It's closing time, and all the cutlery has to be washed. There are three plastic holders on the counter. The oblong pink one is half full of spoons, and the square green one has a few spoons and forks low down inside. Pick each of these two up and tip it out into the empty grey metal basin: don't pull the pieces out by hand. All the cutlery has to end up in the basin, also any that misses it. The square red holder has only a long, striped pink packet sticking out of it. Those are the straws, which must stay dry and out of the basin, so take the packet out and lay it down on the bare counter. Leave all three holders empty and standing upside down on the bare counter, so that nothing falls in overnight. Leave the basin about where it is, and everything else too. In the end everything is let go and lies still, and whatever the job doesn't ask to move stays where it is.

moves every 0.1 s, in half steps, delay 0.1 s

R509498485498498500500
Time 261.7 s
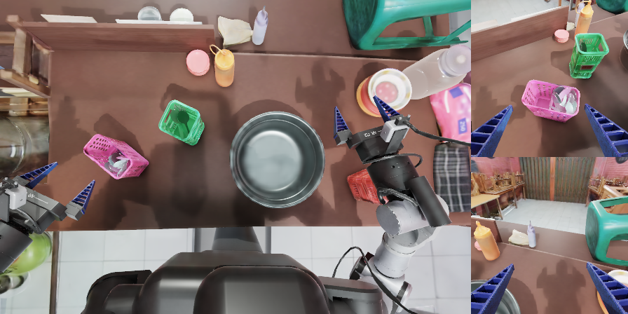C587 R580648293475525594596497526104e600660170 L402651249536558573590500456104e395612136

R520498472496498500500
R548496440490496497500
R563494413486492497500
R582490399486494495500
R588492395484494495500
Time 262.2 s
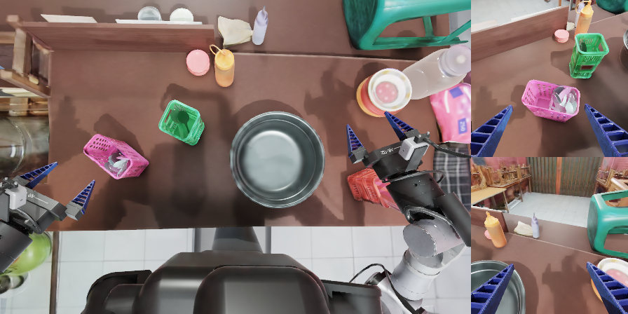C587 R590647277468533589594499534104e604653159 L402651249536558573590500456104e395612136

R588492391484494495500
R586492391486496495500
R582494389486498495500
R580496387486498495500
R575500384488498495500
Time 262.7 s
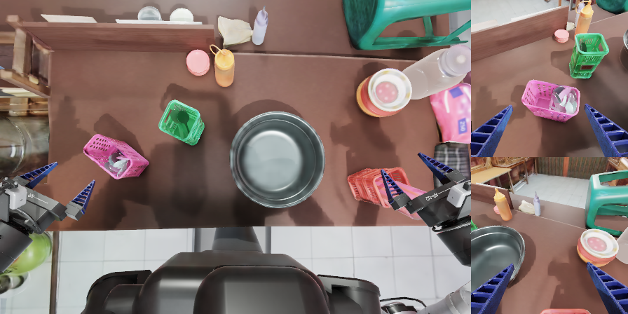C587 R609645248465546581592500540104e604643146 L402651249536558573590500456104e395612136

R573500384488498495500
R564502393488500497500
R559502401490502497500
R539502431494502498500
R525500456496502498500e494470474
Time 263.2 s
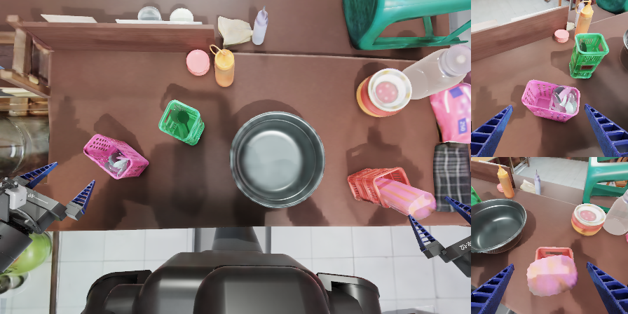C587 R624646223466555576591500541104e602637138 L402651249536558573590500456104e395612136

R510500479e494476480
R505502492
hold
hold
R496512506
R493524513
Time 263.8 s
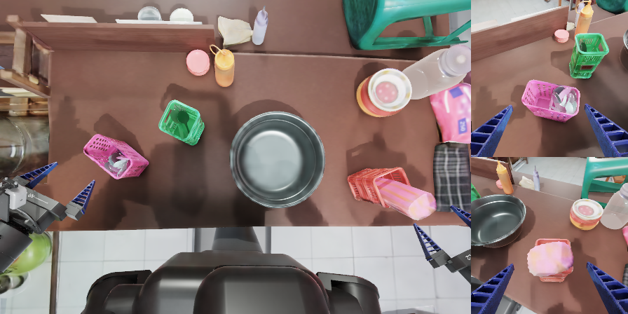C587 R625647221466556576591500541104e601635136 L402651249536558573590500456104e395612136

R488544523
R484556531
R483560533
R483558533500496502500
R486544525
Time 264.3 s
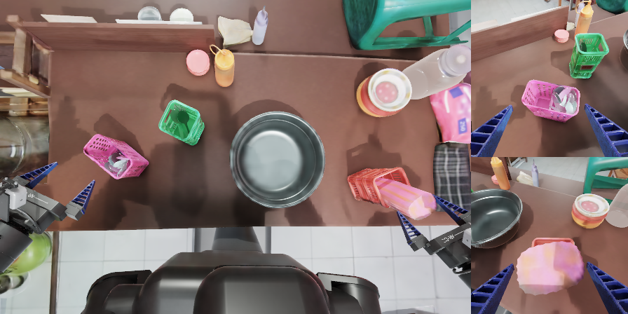C587 R622660228466556575591500542104e599640137 L402651249536558573590500456104e395612136

R489530517
R495514508502500500460
R496504506502500500460
R500500502500500500460
R500500502500500500460
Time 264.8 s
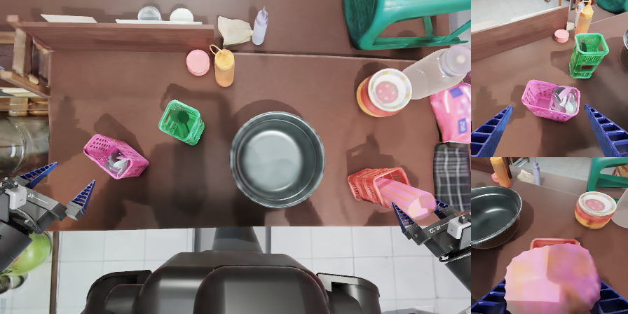C587 R620664230465555576591500542062e598643139 L402651249536558573590500456104e395612136

R500500502500500500460e498510506
R500500500500500500460
R500500500500500500460
hold
hold
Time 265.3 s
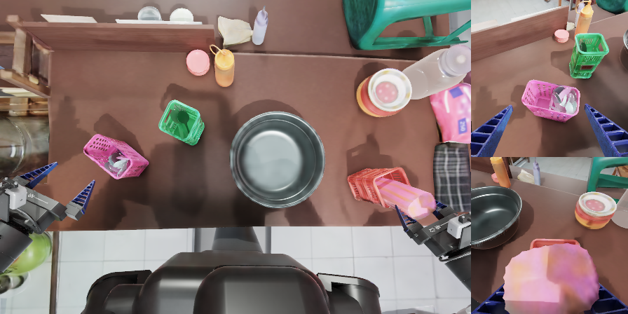C587 R620664230465555576591500542062e599643139 L402651249536558573590500456104e395612136

R500484500500502500490
R500468500500504500490
R500428500500508498490
R500398500500512498490
R502380500502514496490
R502378500500514498490
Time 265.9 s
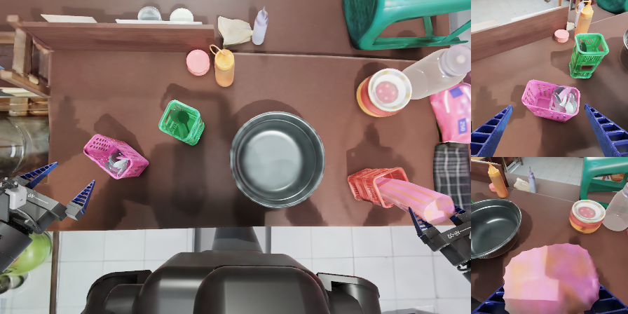C587 R620645230471555578594501534062e602636138 L402651249536558573590500456104e395612136

R502376500500514498490
R502376500500514498490
R510400503501524508490e513430489
R519422509501534518490e503440486
R533464513501548534490
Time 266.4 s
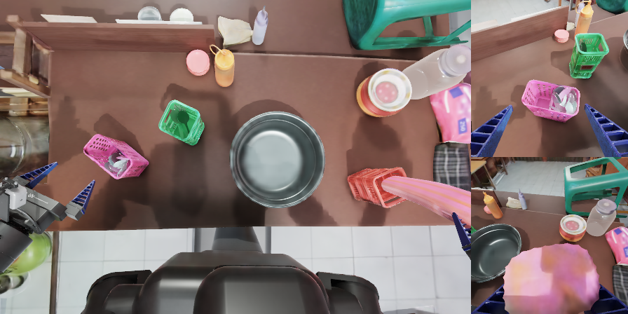C587 R622618231484554583599508514062e606621135 L402651249536558573590500456104e395612136

R540490521504556546490
R546518519504560554490
R546530519506558554490
R545546517506556554490
R543558515508556554490
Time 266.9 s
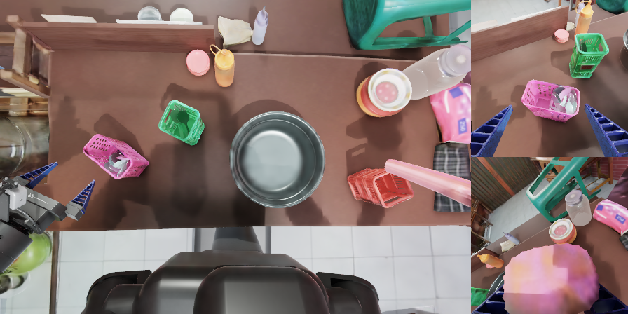C587 R634621237507547588578553466062e601619130 L402651249536558573590500456104e395612136

R545574511508554552490
R545584509508552552490
R545598507508552552490
R544610505510550551490e486530495
R542622503510548549490e488540503
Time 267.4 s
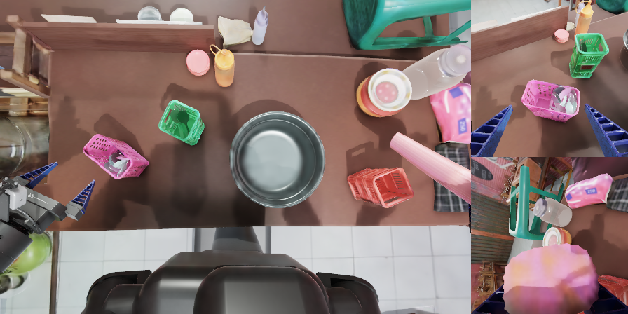C587 R647643239528548583522581446062e596623127 L402651249536558573590500456104e395612136

R544626505512550549490
R546630502514550549490
R544632503516550549490
R546632502518552549490
R546630504520554547490
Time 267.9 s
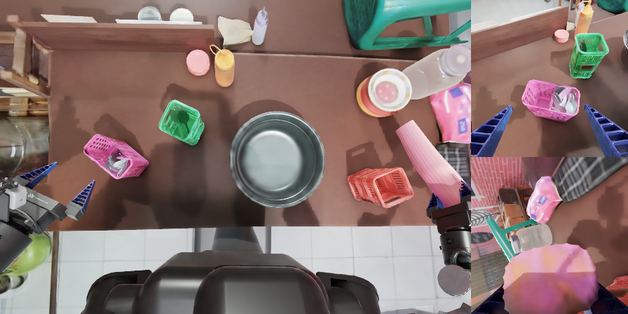C587 R660676239543553573461584462062e594637132 L402651249536558573590500456104e395612136

R543626507521550542490
R539620507521548538490
R531600506516536529490e469582561
R517584507512522519490
R508554503505510510490
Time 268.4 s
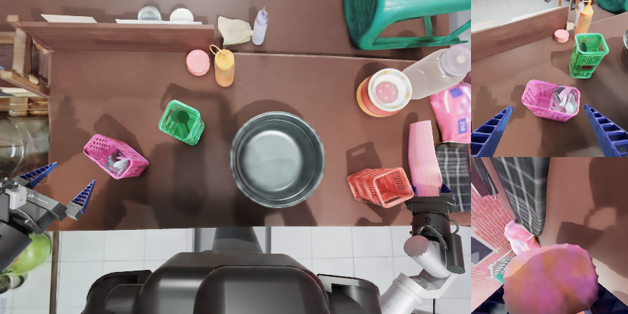C587 R669703239552557564430571494062e588657143 L402651249536558573590500456104e395612136

R502534502
R502512504
R500504504
R500498504
R498498504
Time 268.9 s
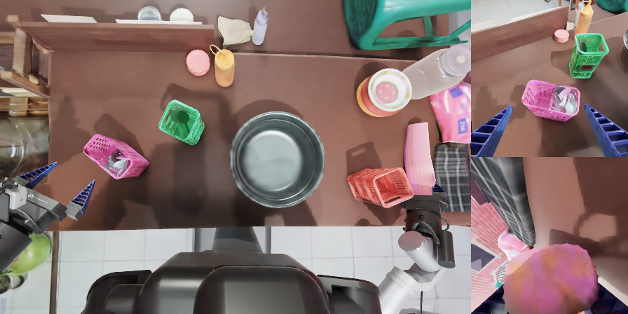C587 R670708239552557563429570495062e587659145 L402651249536558573590500456104e395612136

R498498504
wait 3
R500498500502500500514
R500498498500500500508
R491490487500502500513
R482482475500502500506
R469466456500500498519
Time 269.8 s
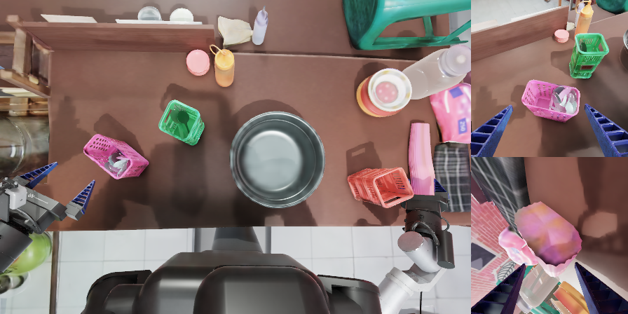C587 R668705238552557564429570496074e585658142 L402651249536558573590500456104e395612136

R459454443498498496516
R455458443490486479518
R458468447483476461510
R458484453476464444509
R461494457470456430505
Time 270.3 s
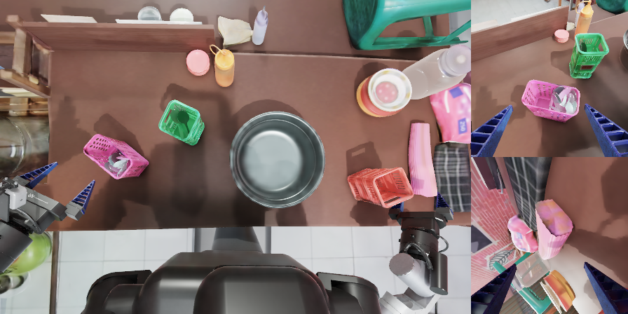C587 R657696226556549567454585477099e579647129 L402651249536558573590500456104e395612136

R461504459468452428500
R461508459468448428500
R463514459470444430500
R465518461473442432500
R465520469477438432500
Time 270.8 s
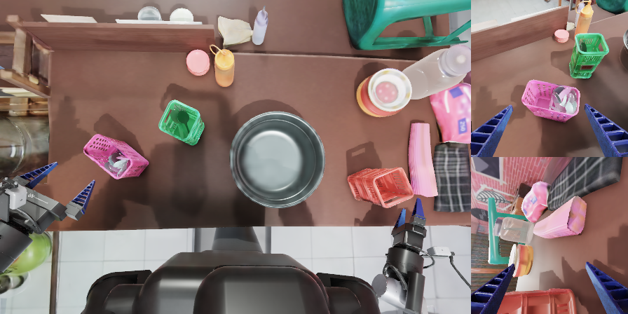C587 R648695218545531584533581452101e589625123 L402651249536558573590500456104e395612136

R466520475481434433500
R463520485487434435500
R461520493493432434500
R458520501499430436500
R456522507503430438500
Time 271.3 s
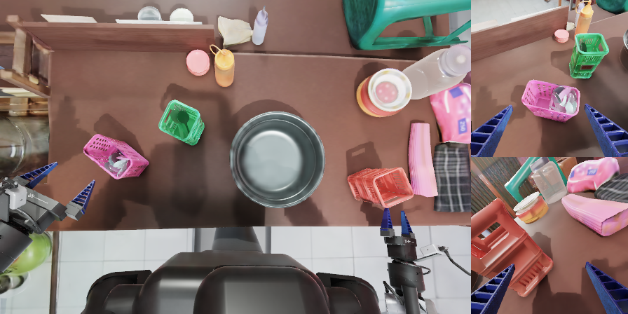C587 R636700216502523597593536489101e600625131 L402651249536558573590500456104e395612136

R461520511508438445500
R467516511510446453500
R479512508508464469500
R490506505505480482500
R496504500503490492500
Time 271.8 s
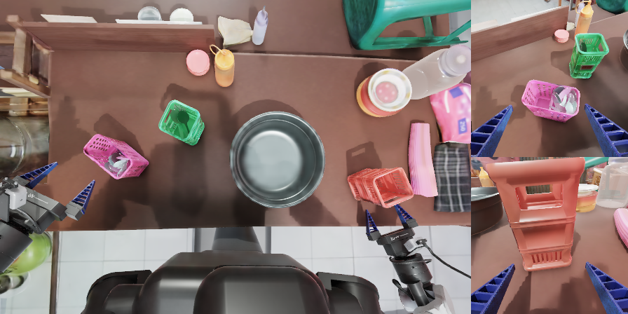C587 R627703218470522593595501531101e606634141 L402651249536558573590500456104e395612136

R500500500
Re504494504
hold
hold
hold
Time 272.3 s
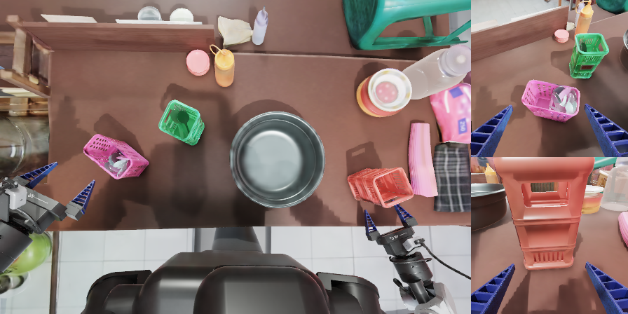C587 R627703218469521593595500532101e607634143 L402651249536558573590500456104e395612136

hold
hold
hold
R495504510502496500500
R490508523504490502500
R482514548508490503500
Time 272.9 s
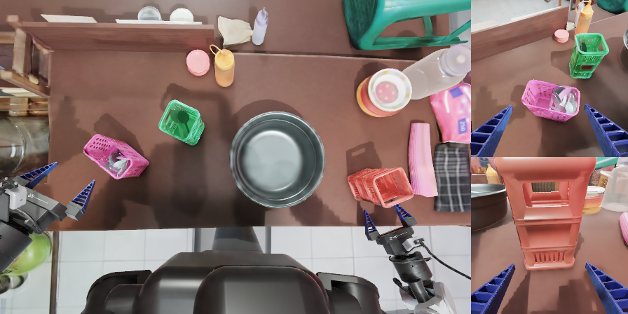C587 R626704220466520592594500535101e607637145 L402651249536558573590500456104e395612136

R479518562510494503500
R473520568512498505500
R473522568512500505500
R480518552510500503500
R487512537508500501500
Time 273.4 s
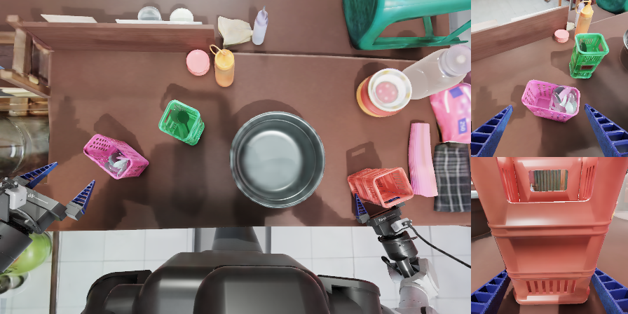C587 R620708235463509592593500537101e607646154 L402651249536558573590500456104e395612136

R493506519504500500460
R497502508500500500460
R500502502498500500460
R500502500500500500460
R502502500500500500460
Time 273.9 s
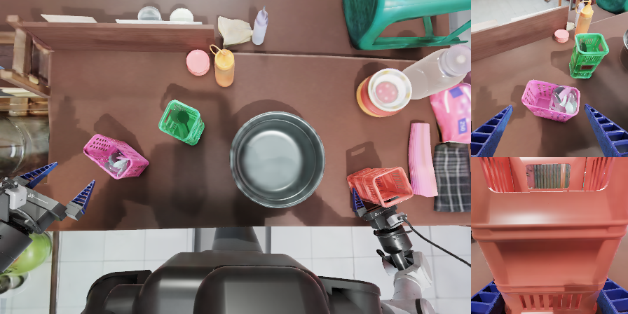C587 R620709237463508593593500537093e606649156 L402651249536558573590500456104e395612136

hold
hold
R498488502
R498474502
R500448500497504514490
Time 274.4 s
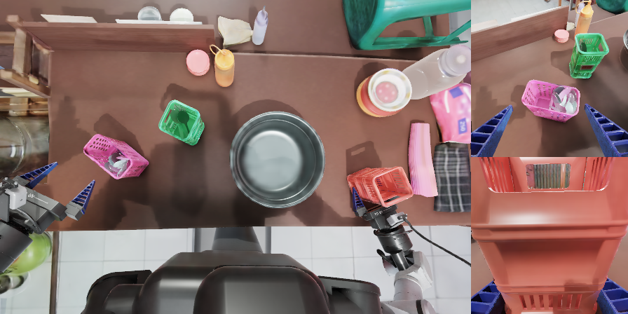C587 R619707238463508592593500537093e607646154 L402651249536558573590500456104e395612136

R500432504494508527490
R493432509490514551490
R489438513485520569490
R489446513486520581490
R489448515487520585490
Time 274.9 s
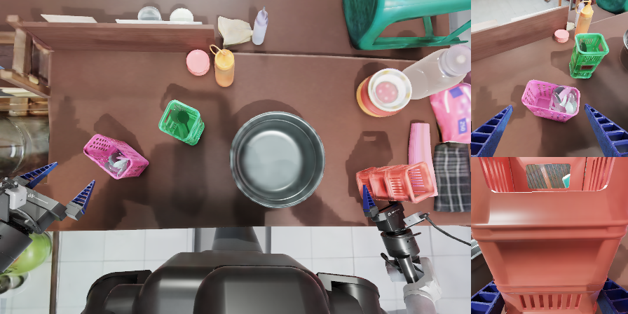C587 R619692240475502597584550521093e608635145 L402651249536558573590500456104e395612136

R489456515489520587490
R487456513493518589490
R489462511495518589490
R491464511497516589490
R491470509499516590490
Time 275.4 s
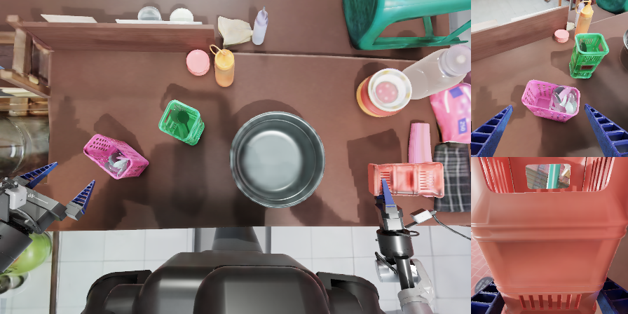C587 R617682244493496600522597505093e608629141 L402651249536558573590500456104e395612136

R493474509501516590490
R492478507505514590490
R494482506507514590490
R498486504509514590490
R498488504511514589490
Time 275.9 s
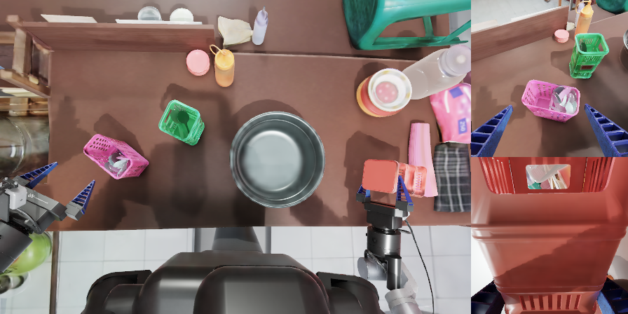C587 R616677246511495599443581510093e607629139 L402651249536558573590500456104e395612136

R498492502513514589490
R498492502515514589490
R498494504518514583490
R498496504520514575490
R500506504516510553490
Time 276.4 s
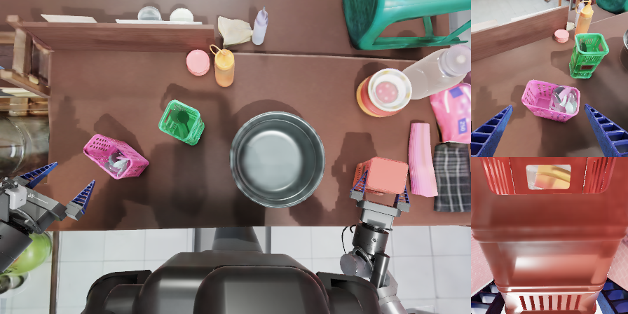C587 R616677246527497596405516527093e604632137 L402651249536558573590500456104e395612136

R500514502511506533490
R504518500505504516490
R504518500502502504490
R504508502
hold
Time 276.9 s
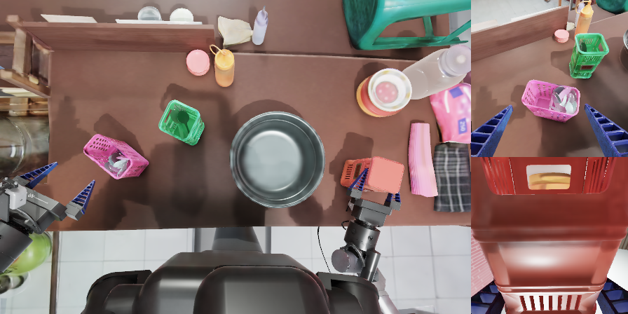C587 R616680247530496595404501530093e602636138 L402651249536558573590500456104e395612136

hold
hold
R502502498500502500514 L487514493496492504500
R502502496500502500511 L475526486491482509500
R497488486500500502510 L447554468479464516500
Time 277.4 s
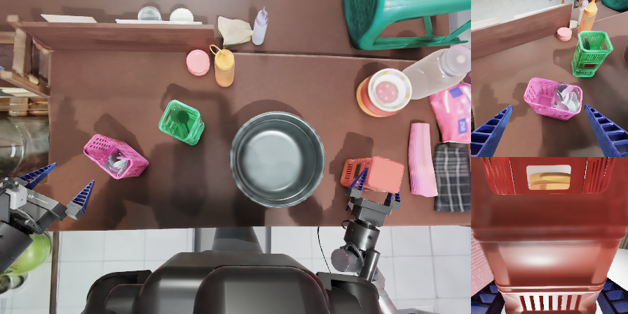C587 R616681246530497595405501530101e602635137 L399654248530561574592501462104e396607135

R494474476 L426578456471450520500
R488454455 L419592444463446517500
R481440439 L421598440459446511500
R476444430 L419596440460444505500
R476452428 L417600438462440501500
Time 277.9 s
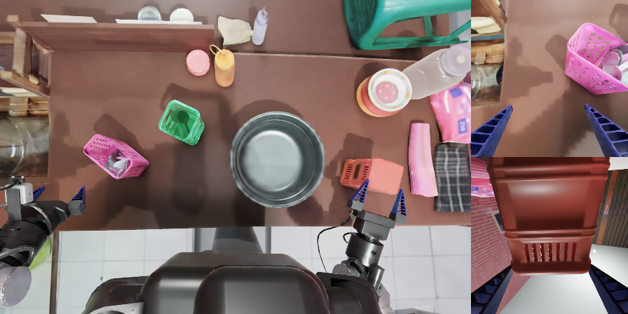C587 R612670235530497595405500530103e601625132 L378675236488582556599509508104e396591138

R484470445 L421598434472434498500
R489484463 L435590439486432497500
R493492483e483490483 L457582441502426500500
R498496494e483500485 L469578442515422507500
R502496500 L498572446525424514500
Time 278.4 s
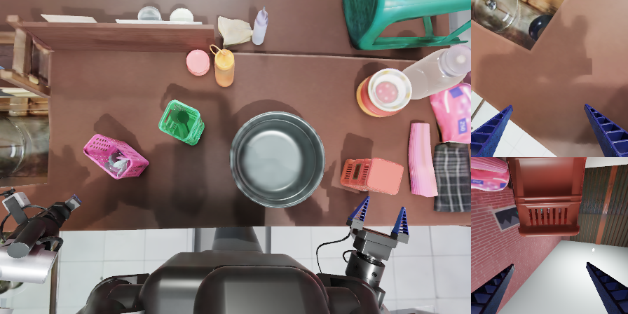C587 R609666226530497595405500530103e598617127 L361697220458585531573511568104e391603144

L514568451530426522500
L546558474528450522500
L565548491524470522500
L587532513522496520500
L602524526518516519500
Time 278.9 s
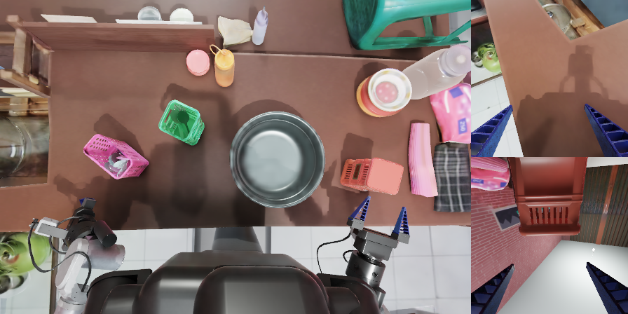C587 R609666226530497595405500530103e597617126 L369708213428564528539504592104e403635135

L620512543513538517500
L633506554511554515500
Re491504493 L635502556513558513500
Re489504493 L634502552513558513500
L632502552515560511500
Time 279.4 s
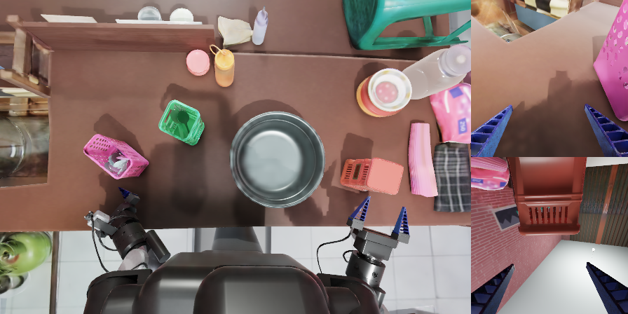C587 R610666226530497595405500530103e597617126 L401707228441545567575501566104e413643132

L632502552517560509500
L618500549517554509500
L606500544514546505500
L571502531510532503500
L544502519506520502500
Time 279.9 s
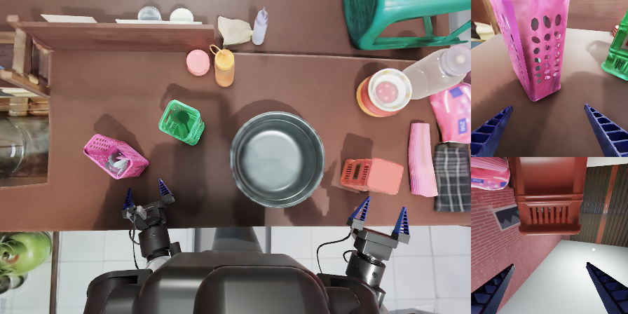C587 R609666226530497595405500530103e596617126 L428706240473531591596500528104e411645134

L521502508502510502500
L508500503
hold
hold
L496502504502496500500
L491504509502492500500
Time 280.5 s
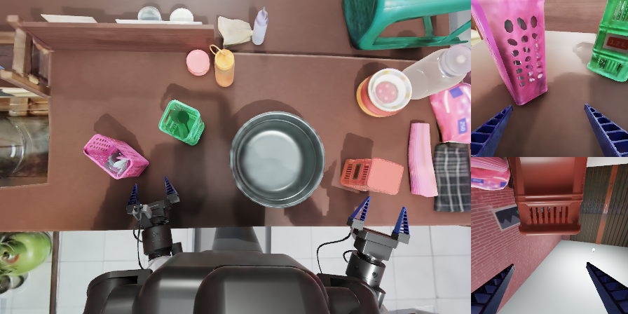C587 R609666226530497595405500530103e596617125 L430706241476529593597500525104e412647136

L477506518504484502500
L468506527506478502500
L462508533508472503500
L459508535508470503500
L455510540508466505500
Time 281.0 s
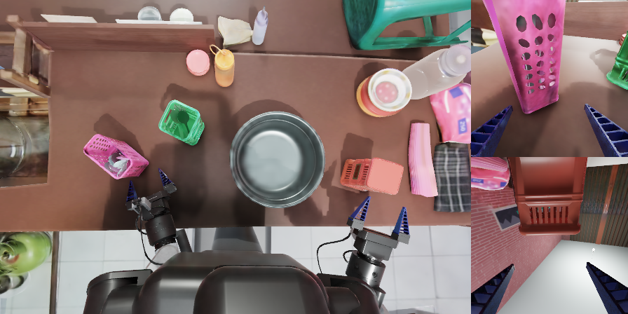C587 R609666226530497595405500530103e596617125 L423708248458524587590500544104e421657140

L449510544509462507500
L451512544508462505500
L451512542508464505500
L464508531506474506500e509540569
L477506520504482504500e487526559
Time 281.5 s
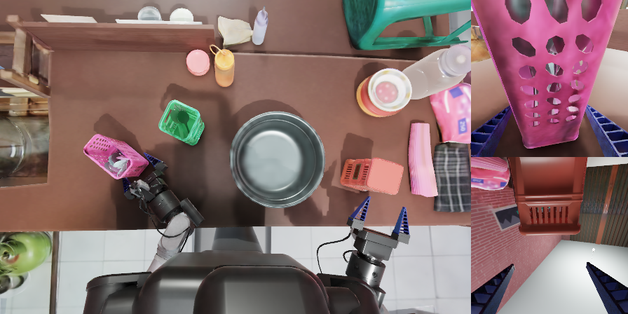C587 R609666226530497595405500530103e596617125 L411710258432516571572500569104e432670151

L491502513502494502460
L498502506500498500460
L498502500500500500460
L500500500500500500460e489500509
L500500500500500500460e489500509
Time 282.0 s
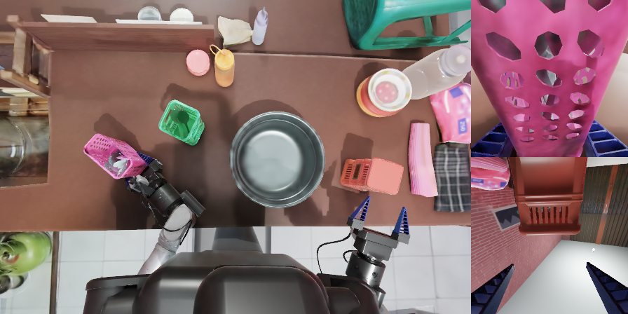C587 R609666226530497595405500530103e596617125 L410711259430514570570500571072e431673157

L500500500500500500460
L500490500
L500478500
L508448505500506506460
L519422511503512512460e462488499
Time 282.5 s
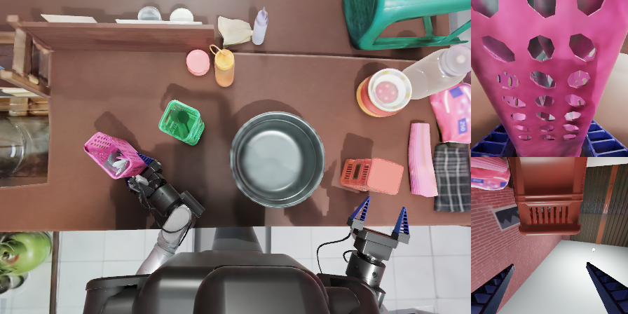C587 R609666226530497595405500530103e596617125 L410707259430514570571502570069e427672157

L542404521506526524460e448484504
L559396532507536534490
L571394535507542540490
L575394534511542541490
L577396534515540541490
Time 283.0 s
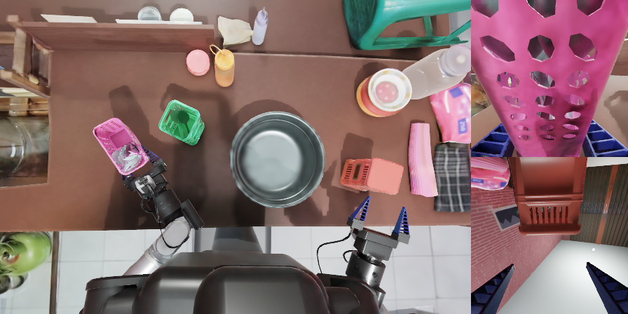C587 R609666226530497595405500530103e596617125 L425681266454492589586524546069e416668159

L579396536517540539490
L583406534517538535490
L587414531515538533490
L593432531512536531490
L595440529510536531490
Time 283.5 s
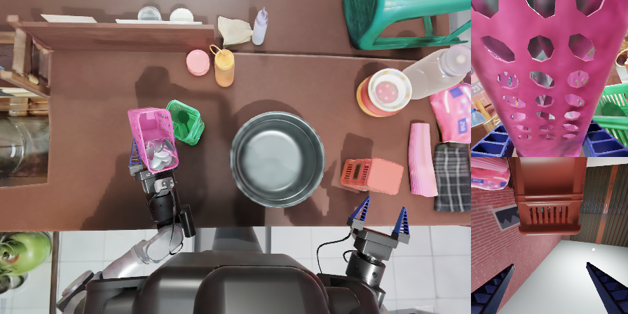C587 R609666226530497595405500530103e596617125 L447660275493472596585548520069e405664167

L604456528506536530490
L608466528504534530490
L616484525502536530490
L618494523498536532490
L622504523499536534490
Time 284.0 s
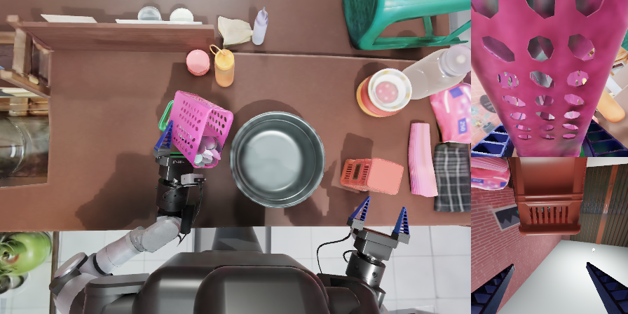C587 R609666226530497595405500530103e596617125 L476656282532475591569572495069e402664181

L626506522501538534490
L626512524503538536490
L626512522505540538490
L624510522507540536490
L620510523511540535490
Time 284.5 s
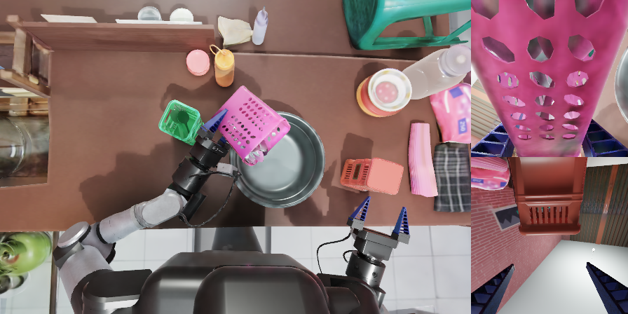C587 R609666226530497595405500530103e596617125 L508660288568491573537590477069e404662202

L602510520512534529490e528466602
L582510518512528525490e530470580
L553508512507518515490
L531502510505510510490
L512502505502504506490
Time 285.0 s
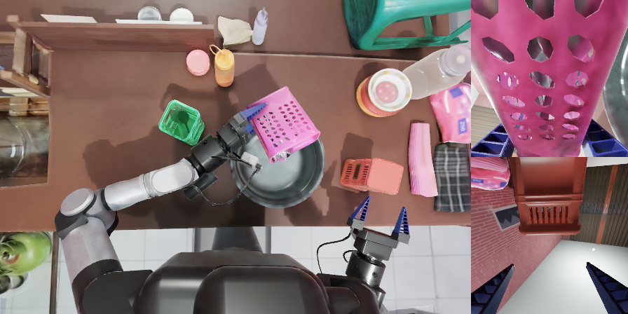C587 R609666226530497595405500530103e596617125 L527663291583500556515597478069e409656222

L502498504
hold
hold
hold
hold
hold
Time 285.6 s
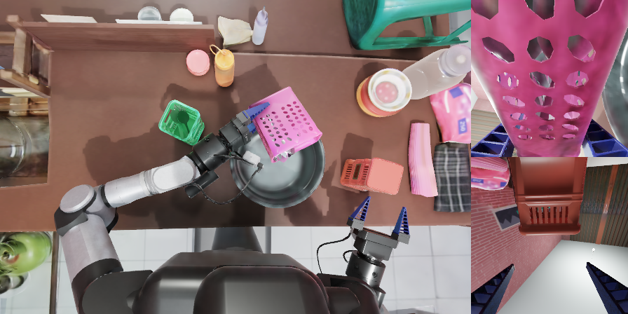C587 R609666226530497595405500530103e596617125 L528663291583501555513597479069e410655224

hold
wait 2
L502500500506500504490
L502500498513500507490
L502500498525500516490
L502502500536500523490
